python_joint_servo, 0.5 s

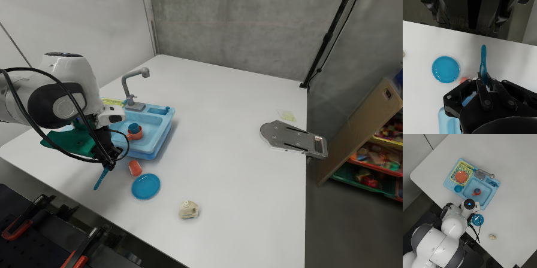R joints 6 27 1 -147 -4 164 3, 379 50 86, -16 -2 -99, -15 99 0, 16. Camera 203 -357 563, 65 27 -71, 40 -92 1
arm.servo_j([0.100, 0.479, 0.016, -2.568, -0.070, 2.866, 0.056])
arm.gripper.move(0.016)

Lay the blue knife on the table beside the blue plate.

arm.servo_j([0.066, 0.694, -0.014, -2.468, -0.080, 2.896, 0.023])
arm.gripper.move(0.000)
